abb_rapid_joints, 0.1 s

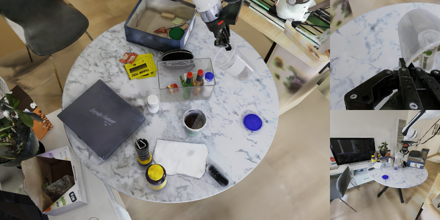R joints -5 17 -7 -114 30 108 35, 521 3 249, -24 50 -83, 89 45 2, 5. Camera 1200 360 1094, -30 -33 -89, -74 67 0
MoveAbsJ [-5.3,16.9,-6.6,-113.6,29.9,108.2,34.5], vmax, fine, tool0;
g_MoveTo 4.8;

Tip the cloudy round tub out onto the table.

MoveAbsJ [-6.9,14.6,-6.2,-121.5,36.6,111.1,29.8], vmax, fine, tool0;
g_MoveTo 0.3;
